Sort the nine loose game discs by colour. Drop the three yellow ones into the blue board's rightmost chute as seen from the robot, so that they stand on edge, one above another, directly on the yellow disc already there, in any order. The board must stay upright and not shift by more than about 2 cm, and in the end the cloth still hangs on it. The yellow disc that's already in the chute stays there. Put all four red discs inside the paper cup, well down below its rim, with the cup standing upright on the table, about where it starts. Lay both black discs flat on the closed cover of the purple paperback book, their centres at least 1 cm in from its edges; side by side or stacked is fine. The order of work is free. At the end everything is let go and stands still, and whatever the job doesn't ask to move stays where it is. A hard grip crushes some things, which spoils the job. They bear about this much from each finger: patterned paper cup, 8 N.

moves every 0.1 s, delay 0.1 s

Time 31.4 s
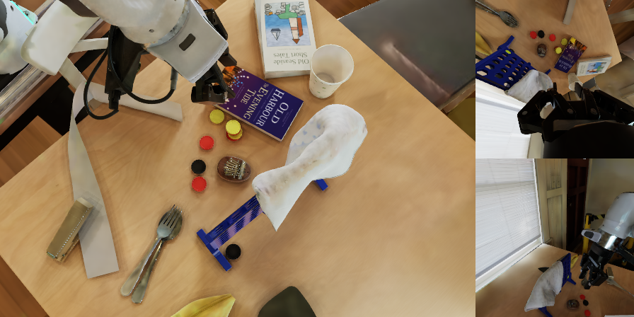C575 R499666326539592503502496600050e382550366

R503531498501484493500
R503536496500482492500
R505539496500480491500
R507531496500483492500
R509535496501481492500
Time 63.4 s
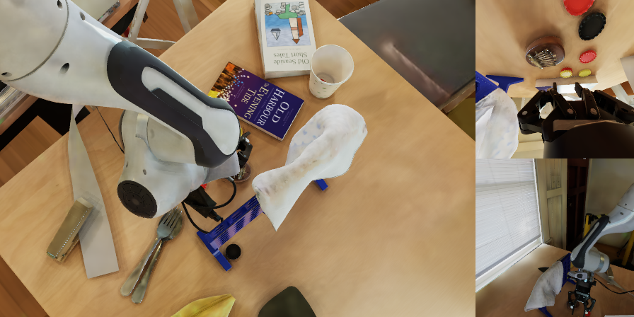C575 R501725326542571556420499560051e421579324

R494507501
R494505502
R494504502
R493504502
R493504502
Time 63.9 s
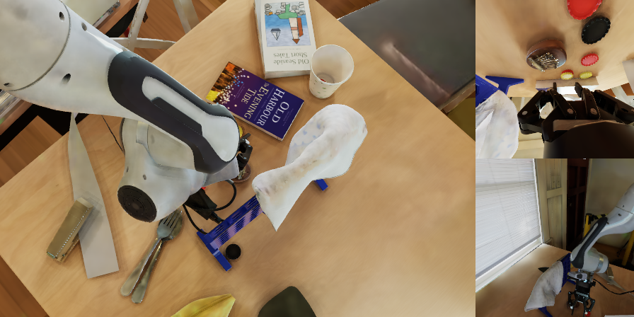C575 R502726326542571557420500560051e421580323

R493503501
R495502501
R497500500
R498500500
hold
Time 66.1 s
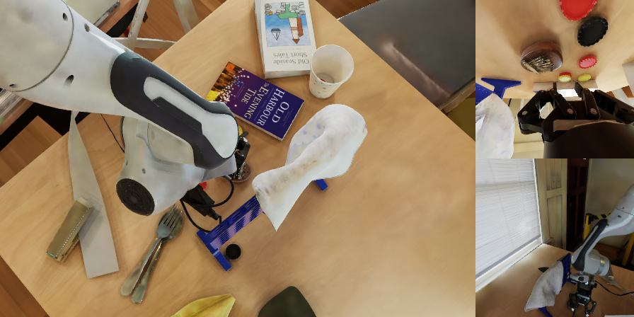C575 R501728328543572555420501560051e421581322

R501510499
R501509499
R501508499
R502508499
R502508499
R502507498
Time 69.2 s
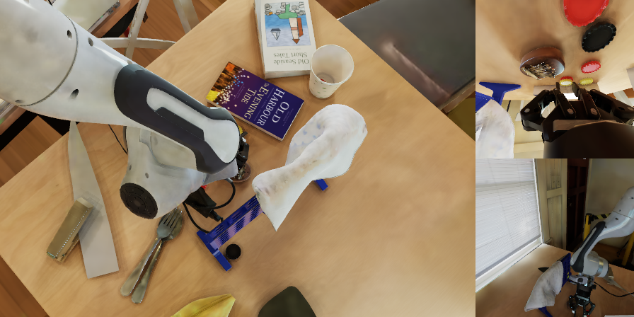C575 R501731327543571556420500560034e422584320

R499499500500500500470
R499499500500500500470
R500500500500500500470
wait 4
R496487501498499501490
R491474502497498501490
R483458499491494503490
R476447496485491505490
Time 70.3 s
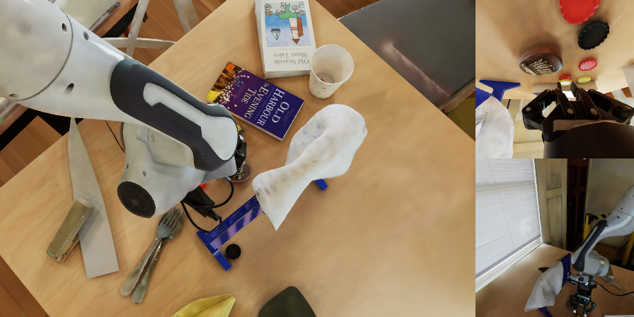C575 R500728327542572556419500559030e420581322

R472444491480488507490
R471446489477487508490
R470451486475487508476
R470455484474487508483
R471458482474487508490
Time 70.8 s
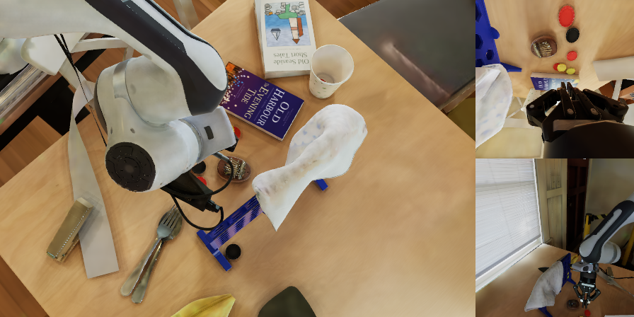C575 R492709324527586544411505545008e412565337

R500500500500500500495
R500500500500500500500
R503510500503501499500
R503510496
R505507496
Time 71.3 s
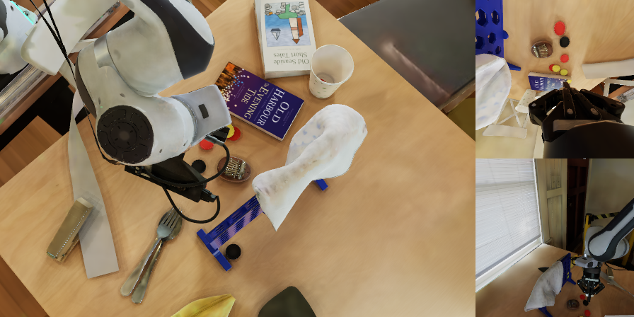C575 R487703323521591537409505540000e407559345

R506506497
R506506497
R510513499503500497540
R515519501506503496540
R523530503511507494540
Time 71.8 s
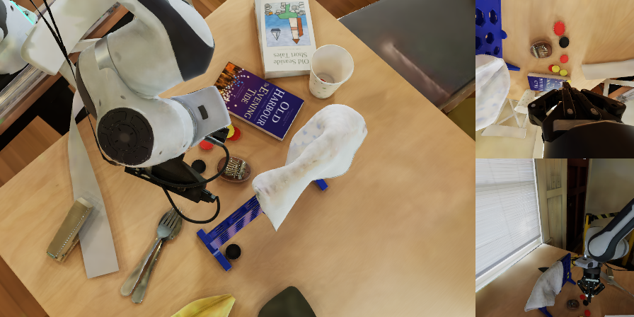C575 R487704323521590538408504540008e408560344

R528538505514510492539
R526532503512508493530
R525533502512508493521
R524530501512508493512
R524527502511508493500
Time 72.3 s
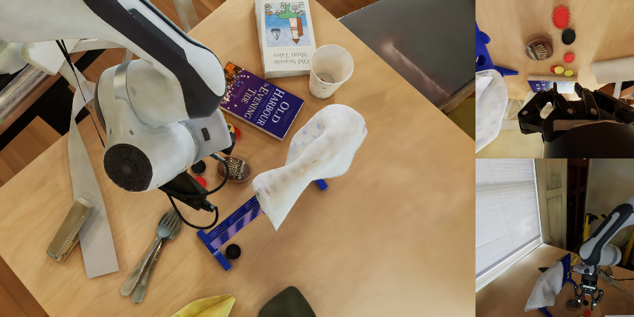C575 R492716325530582548413503550052e415568334

R521522502510507493500
R518519501509506494500
R516515501508505494500
R514513500507504495500
R513511500506504495500
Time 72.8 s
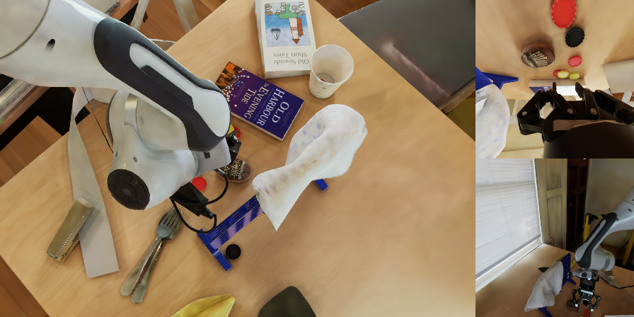C575 R495723326536577553416501555052e418575327

R512511500505504495500e498517477
R511510500505504495500e496517477
R511510499505504495500
R510509497503504496500
R510507498502503496500
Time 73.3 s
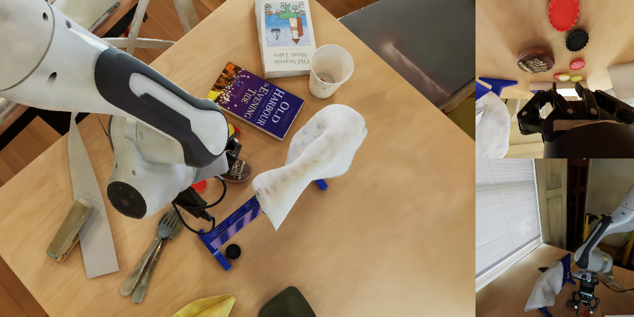C575 R495727326540572557418500558052e418579322

R510504499501503497500
R510501500501502497500
R510500499500502497500
R509500499500502497500
R507501498
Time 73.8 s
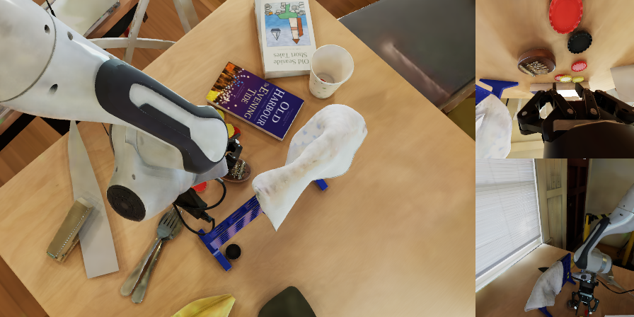C575 R497727327542571557419501559052e418580320

R504503498
R501503498
R500502499
hold
hold
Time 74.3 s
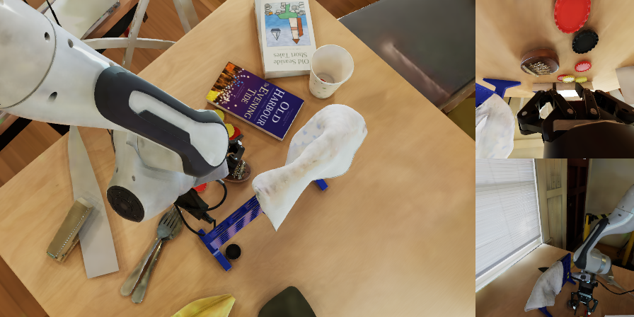C575 R498728326544570556420502560052e418581319

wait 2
R498501502500500502500
R496502504501501503500
R496502505501501503500
R497504505501501503500
R497505505501501503500
R498505505
R498505504e498503495
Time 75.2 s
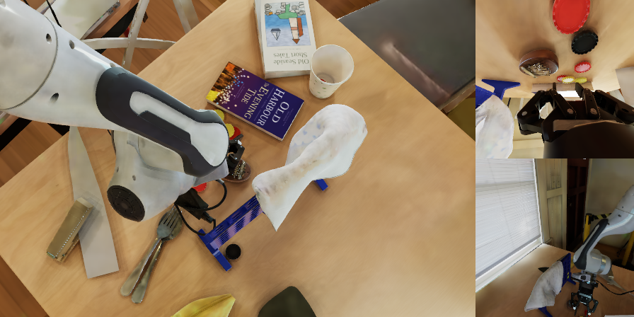C575 R498729326543570557420502560052e418582318

R499505504e498504495
R499504504
R497504503
R496503502
R496502501
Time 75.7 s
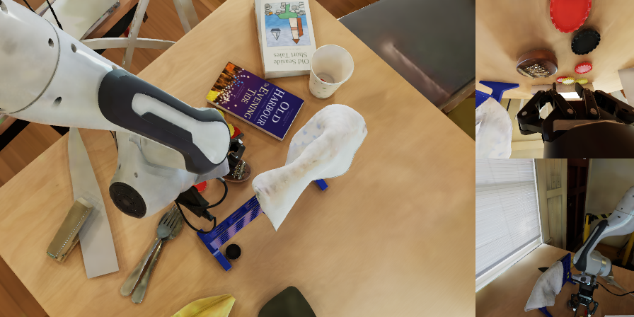C575 R498730327544570556420501560052e418583317

R497502501
R497501501
R497501501
R497501501
R498501501
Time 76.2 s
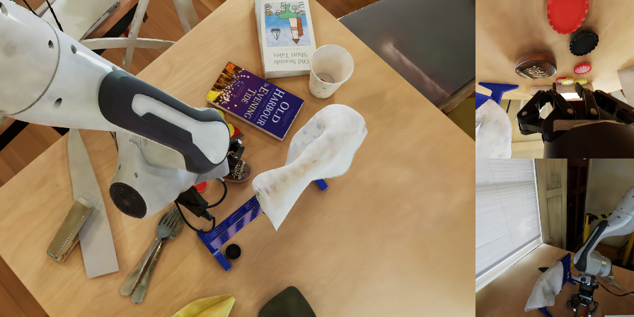C575 R498730328543570556420500561052e418583317

hold
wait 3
R499500499
R499500498
R499500498
hold
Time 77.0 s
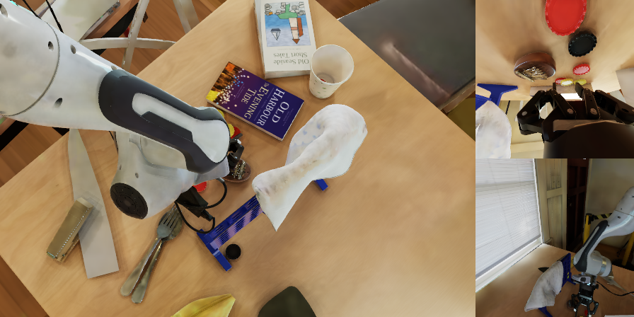C575 R497730328542571557420499560052e418583317

R500499499500500500460
R500499500500500500460
R500499500500500500460
R500499500500500500461
R500499500500500500470
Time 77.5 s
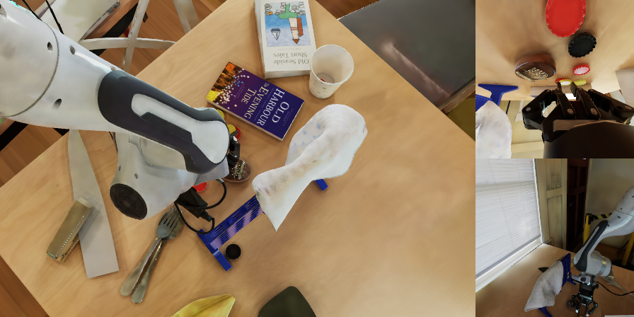C575 R497730327542571556420499560030e417583317

R500499500500500500470
R500499500500500500470
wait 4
R495486502498499500490
R491473503496497501490
R483457500490493503490
R477444498485490505490
R473441494480488507490
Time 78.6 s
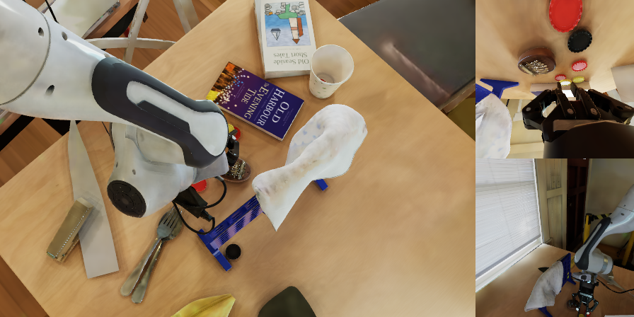C575 R496724326539574554418502557030e415577322

R471442491477487508490
R469447488475486509490
R469451487475486509490
R469454485475487509490
R470455484476487508490
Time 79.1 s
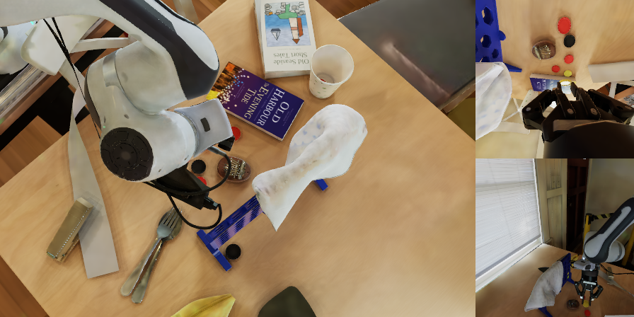C575 R488706321522591536408507539030e407561340

R472456483476487507490
R475456482476487506490
R479458480476486505490
R482459478476485504490
R487462475477485502490
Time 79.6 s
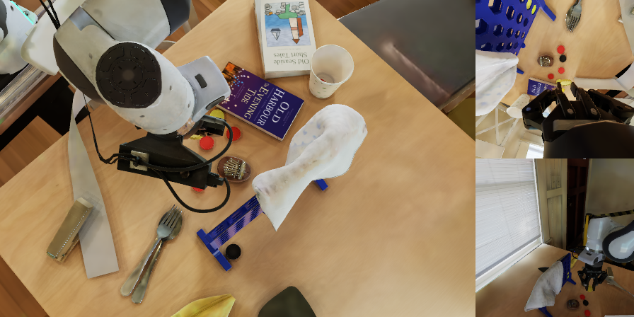C575 R481691313509599510402507518030e397554354

R491464473477484500490
R497468471478484498490
R500470469478483497490
R503472468479483496490
R504474466479482495490
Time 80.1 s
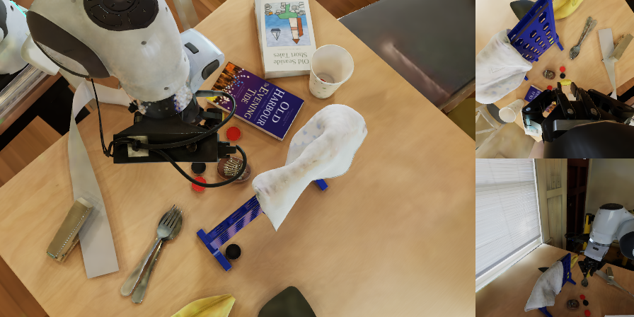C575 R481680303510598486401510497030e391551361

R505474464480482495490
R505475464480482495490
R506474465480482495490
R507474465480482495490
R507474466480482495490
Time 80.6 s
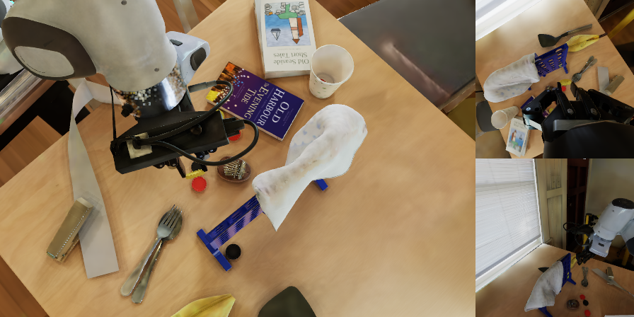C575 R485670288523590462406510468030e388551362

R508475467480482495490
R510481469481483496490
R510487477487488497490
R515492477488489496490
R518496482492491496490
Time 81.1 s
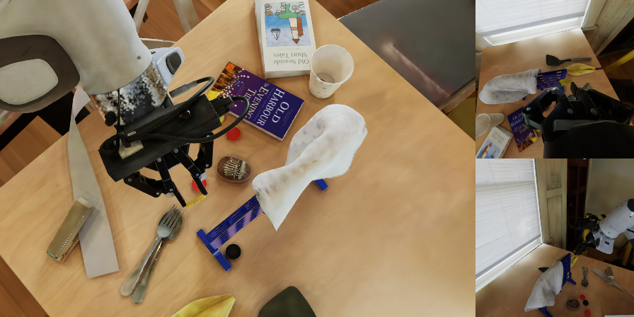C575 R485663277534578448414503449030e388551360

R521503482493491496490
R521509482495493496490
R521512484497494497490
R521512487498495497490
R519511489499496497490
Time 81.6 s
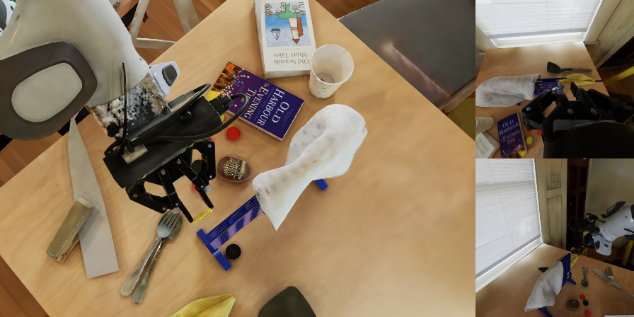C575 R488664272540572444419499442030e390552354

R517509490499496497490
R515508490499497498490
R515507490498497498490
R514507491498498498490
R512505493
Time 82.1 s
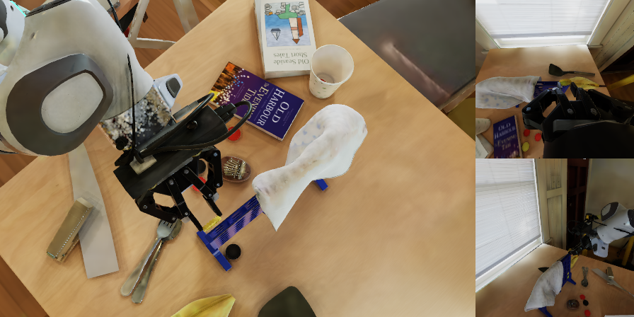C575 R491667270544570443422499438030e393554349

R510504495
R508502496
R507501497
R507501497
R507501497
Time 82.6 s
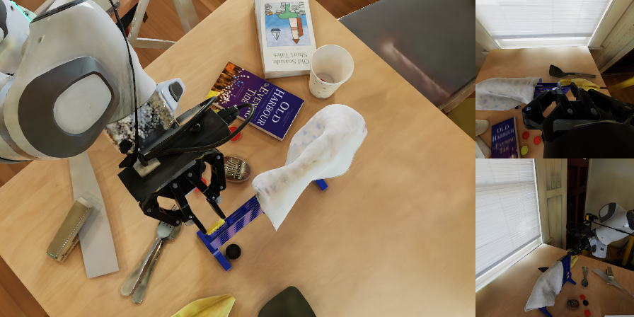C575 R492668269545569443422499437030e394555347

R506502498
R504502498
R502502499
hold
hold
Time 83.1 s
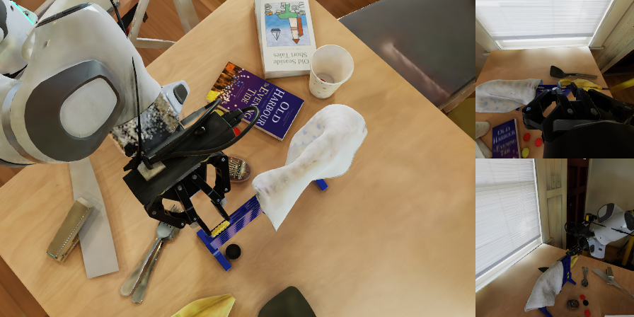C575 R494668268545569443422499437030e394555345

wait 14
R499501501
R498504501501500501490
R498505501
R498507501
R498508502
R497509502
R498509502502500501490
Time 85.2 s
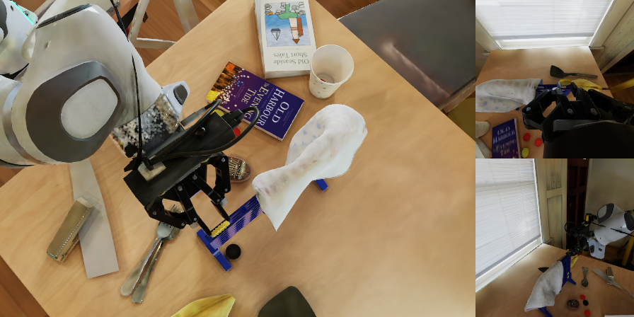C575 R494669268545569444422499437030e394555345

R498509501
R499509501
R499510500
R499510500
R500510500
R500509499
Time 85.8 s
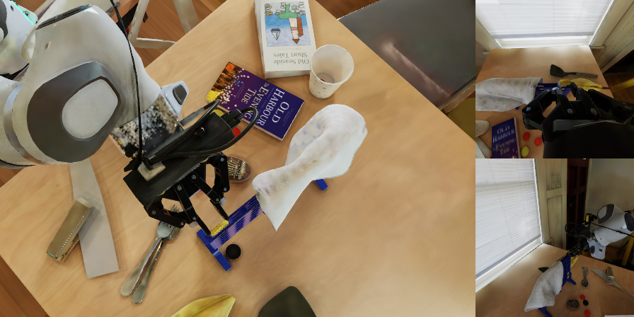C575 R494670269545569444422499437030e394555345

R500509499502501500490
R500508499
R500508499
R500507499
R501505499
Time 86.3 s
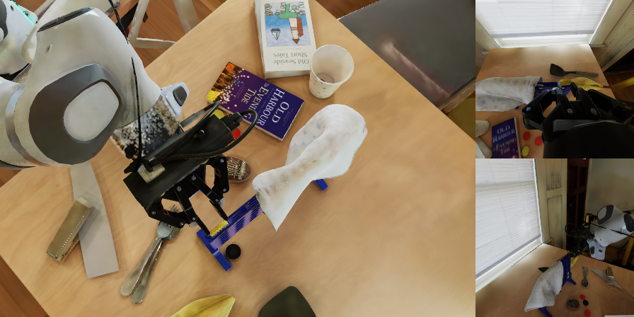C575 R493671269545570444422500438030e395556344

R502502499
R502500499
R502499500
R502498500
R502498500
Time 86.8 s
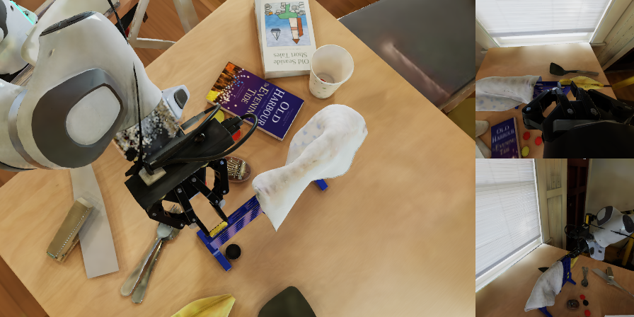C575 R493672269544571445422500438030e395556343

hold
hold
hold
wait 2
R500500501501499501514
R500500500501499501511
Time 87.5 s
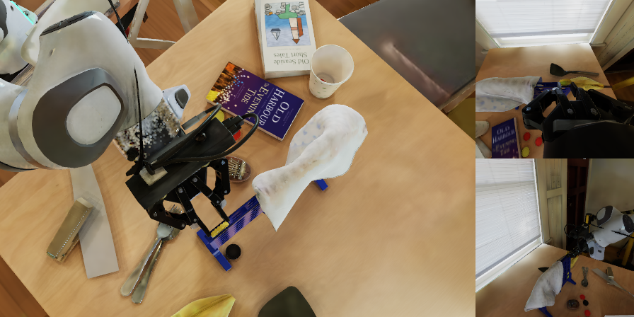C575 R494672269544570445422500438030e395556343

R500500500501499501511
R500500501501499501505
R499501501
hold
R498501499
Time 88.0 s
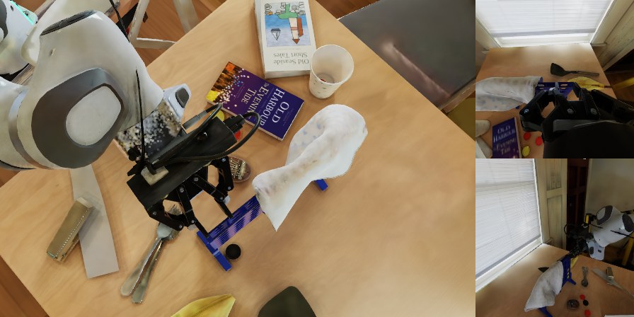C575 R494672269545571445422500437041e395556343

R498501499
R498501499
hold
hold
R494491508501501500500
R487481516
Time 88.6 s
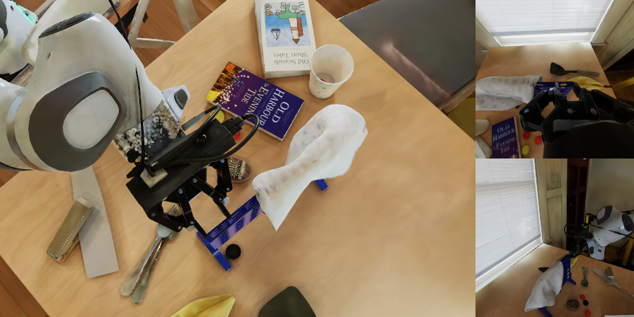C575 R494672269544571446422501437041e395556343

R480482524506504501500
R477484524506505501500
R474489526508507502500
R472494524508507503500
R475502526510508503500
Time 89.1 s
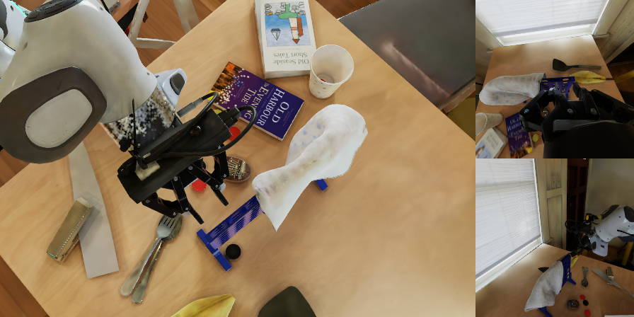C575 R491668275542577452419508442041e392554349

R477506525509507503500
R481511528510507504500
R483512527510506504500
R486519533514508505500
R487526537517510506500
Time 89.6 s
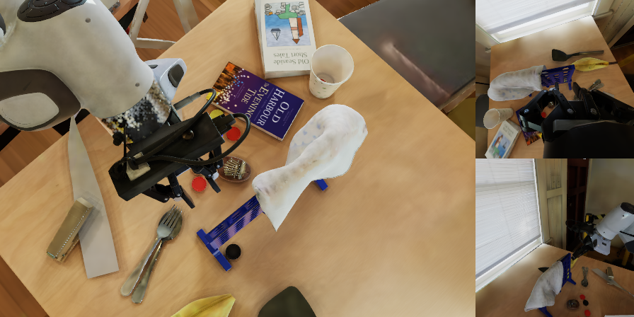C575 R489671281538584461414516451041e391552355

R489533543520511507500
R491536546522511507500
R493537546524511506508
R494539544525512506508
R496540544526511506505
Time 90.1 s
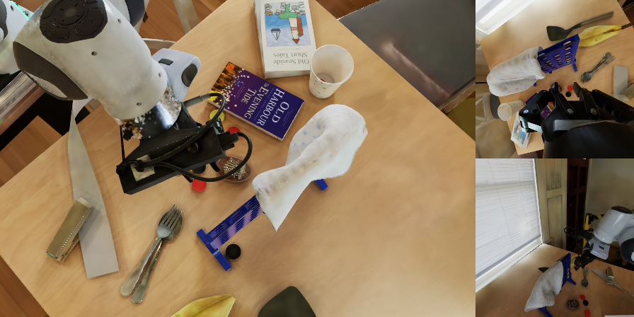C575 R487680293531592478408523469047e393552356

R499540543526511506500
R504538544526511506500
R506537545527511506500
R508537547527510505500
R508536547528510505500
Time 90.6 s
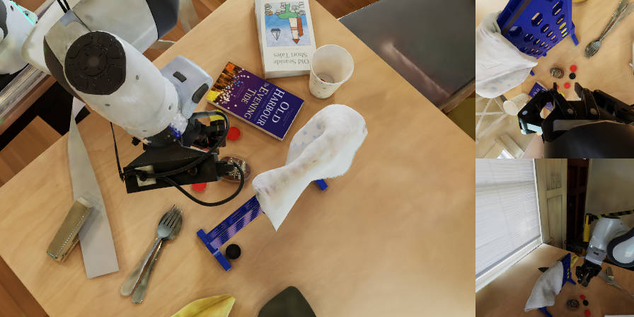C575 R486694305525597501404525493049e399555351

R508536547528510504500
R507535546528511504500
R507535545528511504500
R508534546529511504500
R509533546529510503500
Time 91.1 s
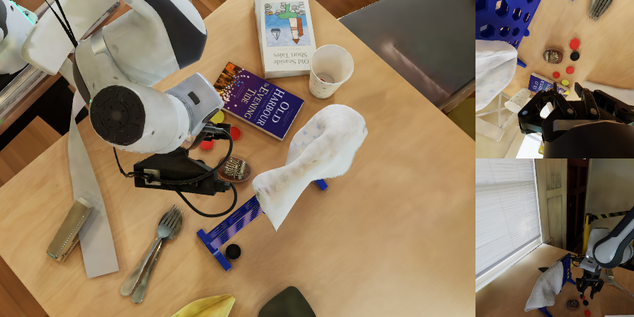C575 R487707318524593527403520516049e407560342

R509531545528510503500
R508521536522507502500
R508519532521506501500
R508516529519505501500
R508515528519505500500
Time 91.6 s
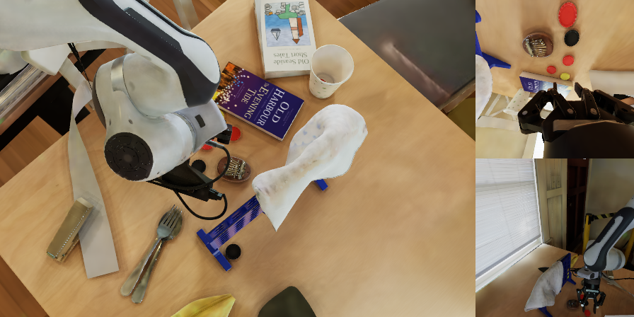C575 R488719329527584547407510534049e412569330

R507511524516503500500e501520472
R506509521514503500500e499520472
R506507518513502500500
R505505515512502500500
R504505515511501500500
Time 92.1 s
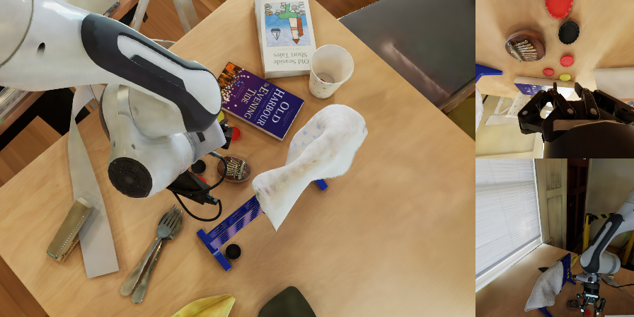C575 R489725332530578555409506541049e414575322

R504503516511500500500
R504503517511500500500
R504502516511500500500
R504499516509500500500
R504496515508499500500
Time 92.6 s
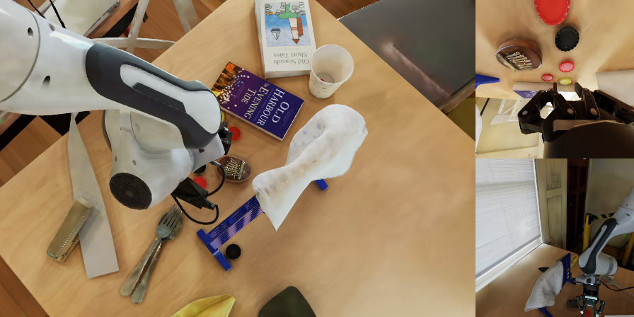C575 R489729332531575559410502544049e414580317

R504493515507499500500e496503494
R504491514506498500500e496501496
R503491514506498500500
R501492514505498501500
R500494512504498501500
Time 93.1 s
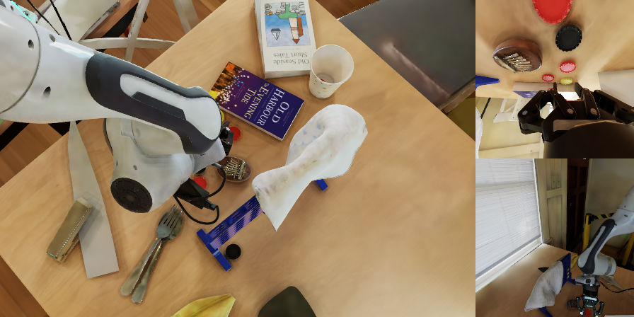C575 R490729333532572561411502545049e414581315

R499496508502498501500
R498498504
R498499502
R498500500
hold
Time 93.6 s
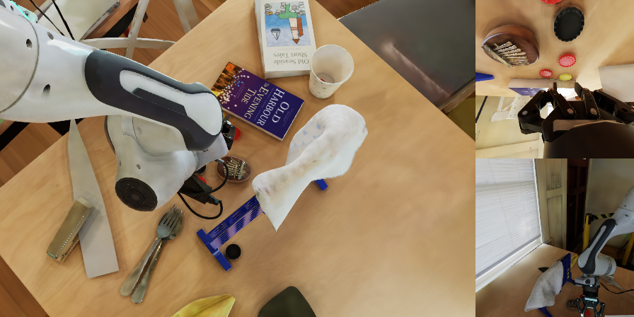C575 R491727336531571564410500544049e413581315

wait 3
R500504502
R501506502
R502508503
R503510502
R504510501
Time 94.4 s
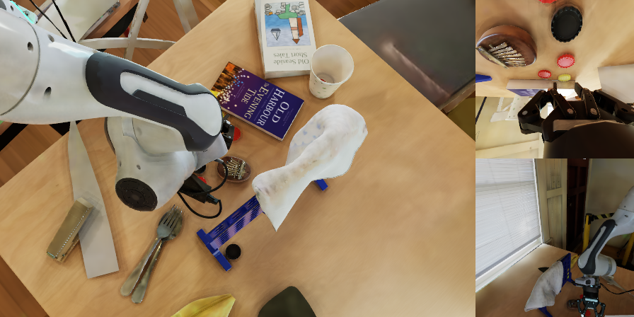C575 R490728337530570564410499544049e413582315

R504510499
R505509498e500509492
R505508497e499508492
R505507497
R504507496
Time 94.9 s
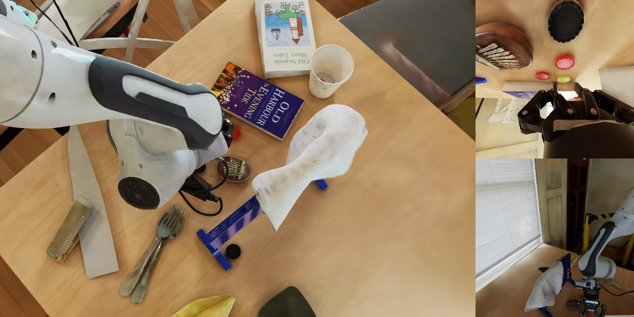C575 R490730338530570565410499543049e413584313

R504507496
R504506496
R504505496
R504504495
R504504495
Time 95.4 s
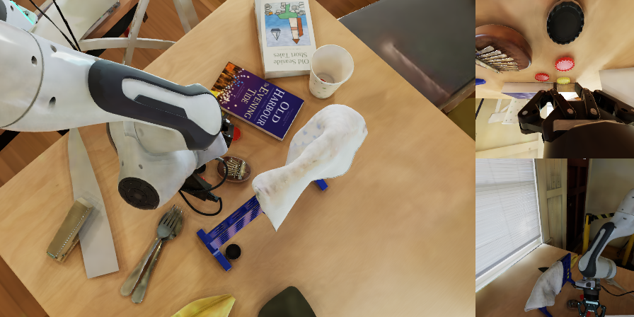C575 R490731338530570565410499543049e413585312

R504503496
R503503498
R501502499
hold
hold
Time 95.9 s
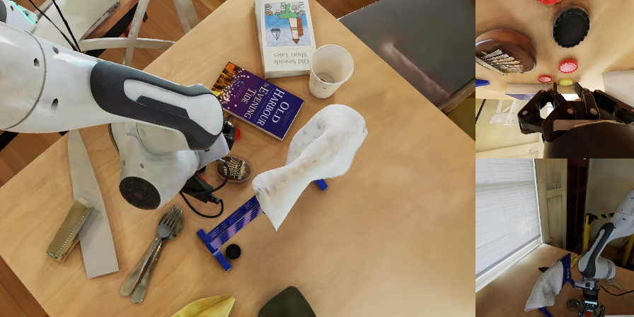C575 R491732337531571563410500544049e413585312

hold
hold
R500499500500500500460
R500499500500500500460
R500499500500500500460
R500499500500500500464
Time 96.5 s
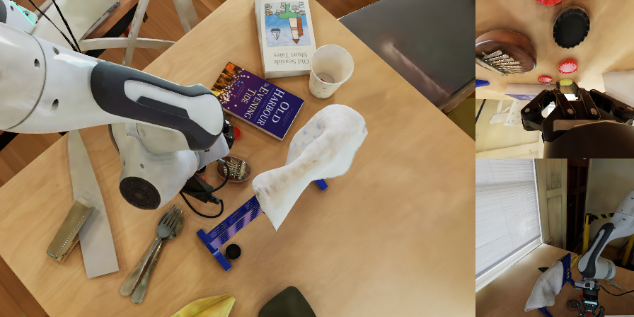C575 R491732337531571563410500544033e413585312

R499500500500500500470
R499500500500500500470
R499500500500500500470
R499500500
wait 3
R495487501498499501490
R491474502497498502490
R487458496490495504490
R482445490484492506490
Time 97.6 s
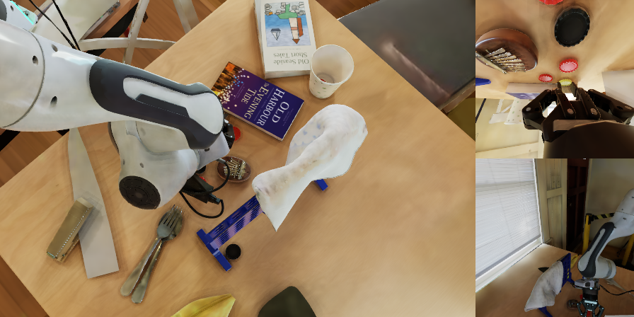C575 R491730336530572563410501543030e413583314

R480441484479489508490
R480442480477488509490
R479446478476488510490
R478450476476489510490
R478453475476489510490
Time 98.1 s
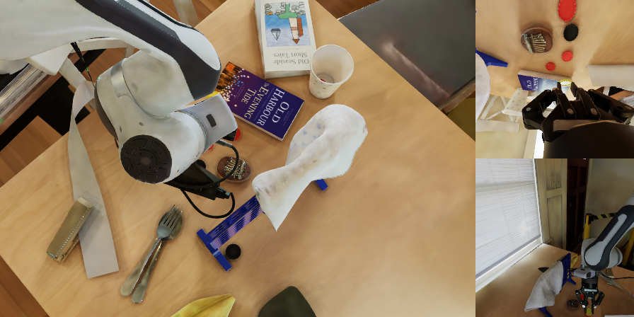C575 R488712327517589543404504528030e408566332

R478454475476489510490
R479454474476490510490
R481454474476490510490
R483454473476490508490
R484455472477489507490
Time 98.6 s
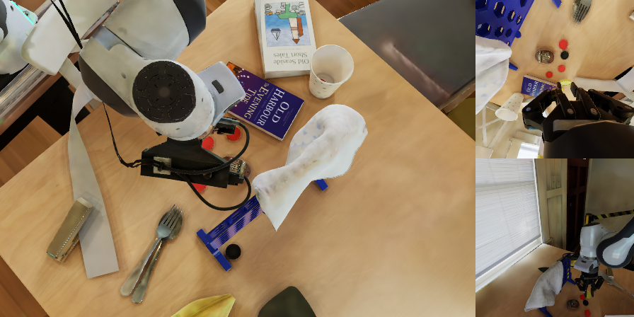C575 R484698316502599515401501512030e403557347

R487457471477488504490
R488458470477488503490
R491461469478487500490
R494462469478486498490
R498465468479485495490
